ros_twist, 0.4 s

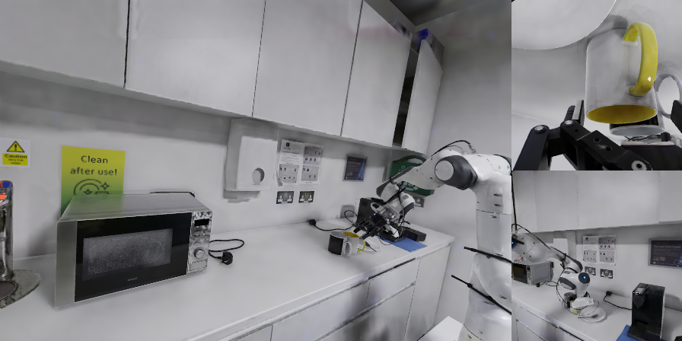R 536 -125 97, 38 58 -72, -84 55 0, 88. Camera -119 965 501, 86 -50 -10, -49 -86 12

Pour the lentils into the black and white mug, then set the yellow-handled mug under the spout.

twist: {linear: {x: 0.031, y: 0.039, z: -0.030}, angular: {x: 0.00, y: 0.00, z: 0.00}}
gripper: {position: 0.088}
